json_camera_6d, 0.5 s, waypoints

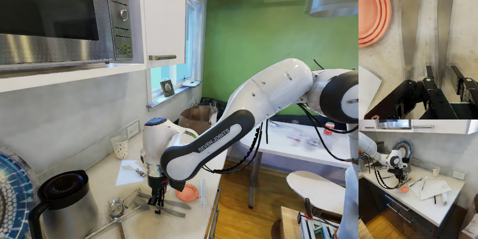R -73 324 652, -1 93 36, -24 35 -91, 30. Camera 554, 1 -93 -36
{"arm": {"position": [-0.073, 0.324, 0.652], "rotation": [0.970, 0.095, -0.223, -0.242, 0.348, -0.906], "gripper": 0.030}}

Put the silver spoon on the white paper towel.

{"arm": {"position": [-0.077, 0.329, 0.656], "rotation": [0.969, 0.093, -0.230, -0.248, 0.348, -0.904], "gripper": 0.000}}
